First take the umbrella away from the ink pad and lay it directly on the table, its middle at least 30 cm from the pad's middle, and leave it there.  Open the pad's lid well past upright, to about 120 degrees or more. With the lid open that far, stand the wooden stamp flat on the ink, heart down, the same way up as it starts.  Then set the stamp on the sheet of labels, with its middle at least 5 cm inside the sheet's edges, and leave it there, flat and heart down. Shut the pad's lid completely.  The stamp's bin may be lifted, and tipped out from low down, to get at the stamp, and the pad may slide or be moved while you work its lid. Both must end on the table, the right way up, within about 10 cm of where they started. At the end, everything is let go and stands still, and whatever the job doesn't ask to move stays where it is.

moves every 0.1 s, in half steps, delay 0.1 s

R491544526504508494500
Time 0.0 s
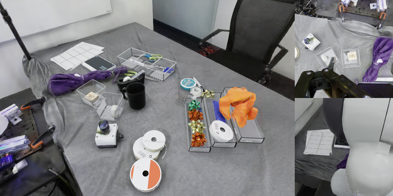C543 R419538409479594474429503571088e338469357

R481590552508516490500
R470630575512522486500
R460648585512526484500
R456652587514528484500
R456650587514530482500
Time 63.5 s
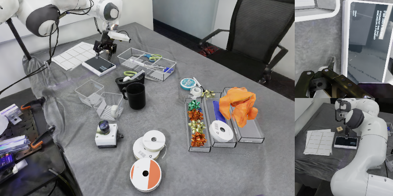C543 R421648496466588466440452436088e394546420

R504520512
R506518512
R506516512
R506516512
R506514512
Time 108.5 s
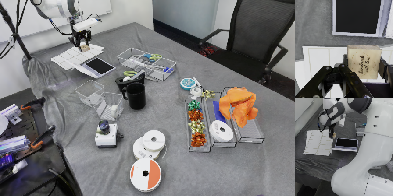C543 R393635511499600502433501426050e388507408

R448516569
R442518575
R455518563
R467540551
R481556538
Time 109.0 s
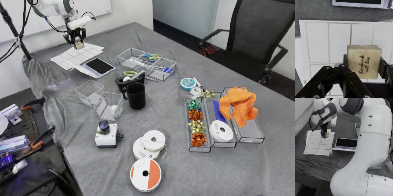C543 R382635521499600502433501426050e384512415

R489568530
R493566528
R495558528
R497546528
R501538526
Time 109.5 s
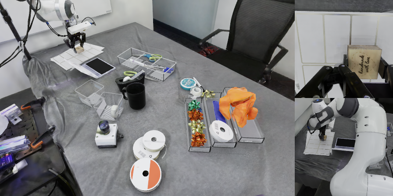C543 R379644523498600500433498426050e383519420

R504534522
R506534520
R506534520502502494490
R506534520502502494490
R506534520502502494490
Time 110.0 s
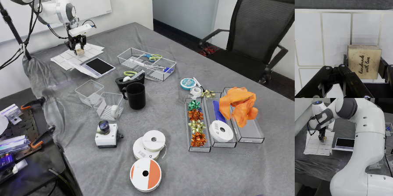C543 R378648523497600499432497426050e383522422

R506528520504502494490
R508524520504500494490
R508518518504500494490
R508516518502500494490
R508514518502500494490
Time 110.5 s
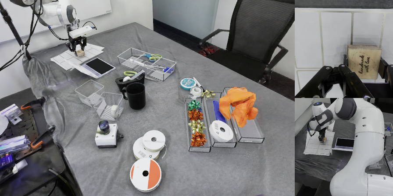C543 R378650524497600499432497427050e383523423

R508516518502500494490
R506514514502500494490
R502512510
R502506506
hold
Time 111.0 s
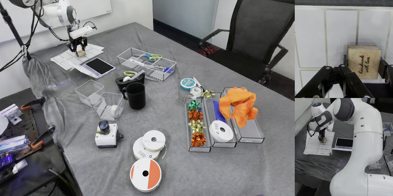C543 R379651526500600500432499426050e381525424

hold
hold
hold
hold
R500502496500502500525
R500502496500502500525
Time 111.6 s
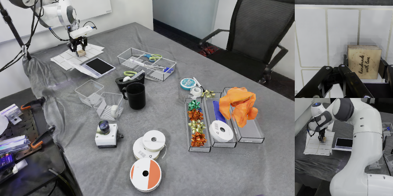C543 R379651526500600500432500427050e381525424

R500502496500500500525
R500500498500500502518
R496496500500500502508
R496492500
R496492500
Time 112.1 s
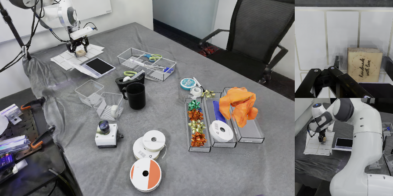C543 R379653526500600500432500427075e381526424

R498492500
R498492500
R498492500
R500494498
R500496496
R500464494
R500430494
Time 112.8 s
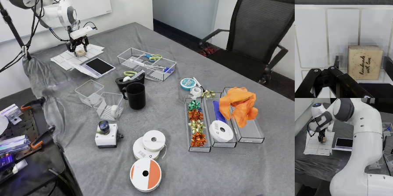C543 R379652527499600501432500427075e381525424

R500384492
R498348482
R493342446498500490500
R490348410500500480500
R485392358503504464492
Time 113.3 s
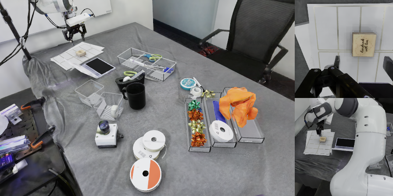C543 R379631529501600504431503428075e380514418

R482428322505510454492
R483456298509512446489
R489468288511514442495
R493466286513514440490
R491458294517514440494
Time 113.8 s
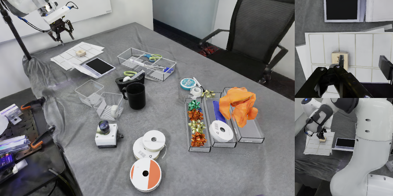C543 R376620503528596506431524432062e367489403

R500460308519512442492
R510468320519510444500
R535490347517510452500
R557510371515508458500
R572528398513508464500
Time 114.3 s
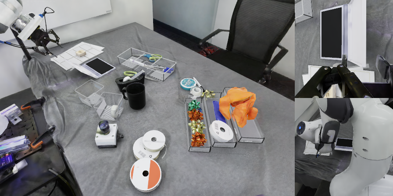C543 R377619470558581511439551439054e351476390

R580540416513506468500
R555530449508504478500
R527520477506502488500
R506510500504500494500
R500502510504498496500
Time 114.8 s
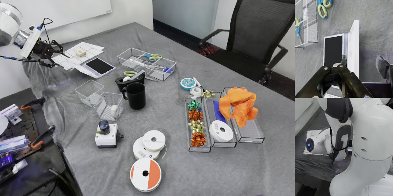C543 R388624456569571512445562444054e352476389

R500500510
R500500510
R500502508
R500502506
R500504504
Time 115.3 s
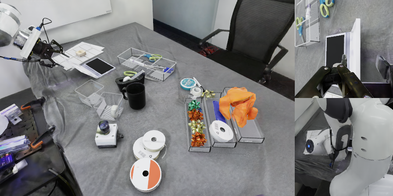C543 R387624457570570513447564445054e351476390

R502502504
R502502504
hold
hold
hold
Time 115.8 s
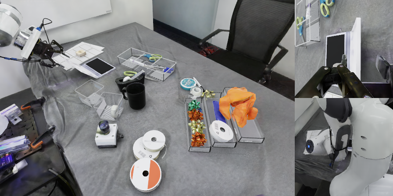C543 R388624457570570514447564445054e352477391

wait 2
R514522512
R527544527498500498500
R527550527
R525556527
R519554526
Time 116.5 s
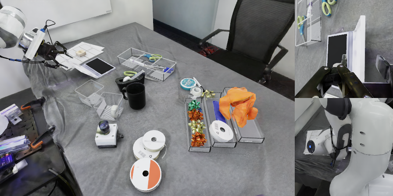C543 R391628460571569514448565444054e355479395

R514540522
R508528516
R504514510502500502460
R500506506502500500460
R500500502502500500460
